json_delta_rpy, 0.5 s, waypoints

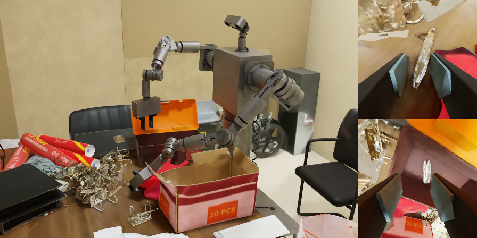R 458 -155 204, 1 1 -100, -94 -34 -1, 40. L 600 121 22, 43 -51 -75, -77 -64 0, 33. Camera 942 1680 934, -32 -88 -34, -94 34 0

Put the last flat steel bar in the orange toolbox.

{"right": {"position": {"x": 0.1, "y": -0.2, "z": 0.1}}, "left": {"position": {"x": -1.4, "y": -1.5, "z": -1.6}, "rotation": {"roll": -0.1, "pitch": 0.1, "yaw": 0.0}, "grip": 0.00}}
